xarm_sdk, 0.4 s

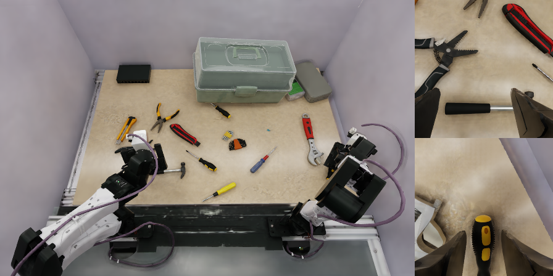R 234 -505 32, 52 -31 -79, -50 -87 1, 40. L 237 223 109, 86 3 -51, 11 -99 12, 85. Camera -161 15 972, 48 -1 -88, -1 -100 0
right.set_servo_cartesian([234.1, -504.7, 32.0, 179.5, -37.5, -29.5])
right.set_gripper_position(367)
left.set_servo_cartesian([236.7, 223.4, 109.3, 166.6, -58.5, 17.8])
left.set_gripper_position(783)

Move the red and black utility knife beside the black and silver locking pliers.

right.set_servo_cartesian([232.1, -499.5, 75.4, 179.1, -36.3, -27.8])
right.set_gripper_position(378)
left.set_servo_cartesian([283.4, 194.4, 120.0, 161.4, -56.1, 35.7])
left.set_gripper_position(628)
